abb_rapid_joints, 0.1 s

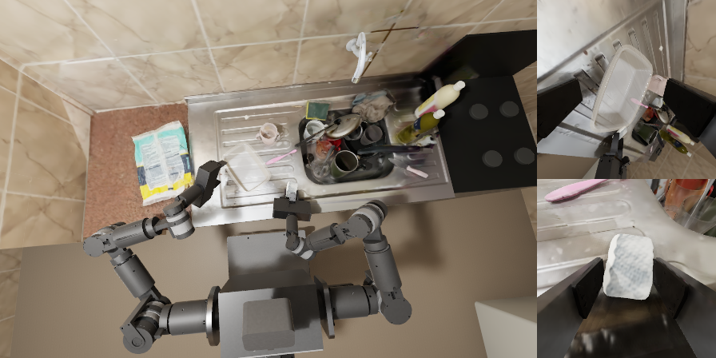R joints 15 104 131 107 54 -69 -31, 403 -138 17, 68 -13 -72, -19 -98 0, 48. L joints -20 65 -1 -102 -81 69 -140, 494 160 164, 52 -32 -79, 67 -41 61, 86. Camera 263 -20 1090, 20 -2 -98, -9 -100 0
T_ROB_R: MoveAbsJ [15.2,104.0,131.1,107.0,53.6,-69.2,-31.3], vmax, fine, tool0;
T_ROB_R: g_MoveTo 47.9;
T_ROB_L: MoveAbsJ [-19.6,65.1,-0.7,-101.6,-81.1,69.1,-140.1], vmax, fine, tool0;
T_ROB_L: g_MoveTo 86.0;

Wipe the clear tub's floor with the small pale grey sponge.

T_ROB_R: g_MoveTo 27.8;
